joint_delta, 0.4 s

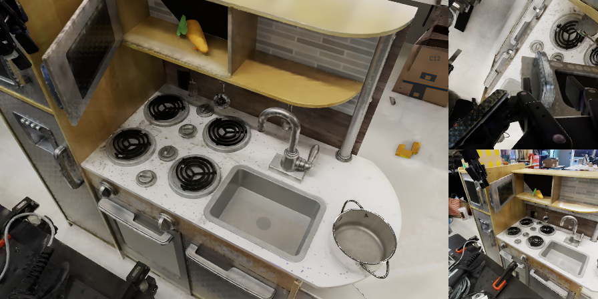R joints 54 3 -26 -126 -20 129 95, 500 203 457, 13 -23 -96, 82 57 -2, 43. Camera 220 -361 832, 56 34 -76, 52 -85 0

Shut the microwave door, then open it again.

R499503499504496508526501
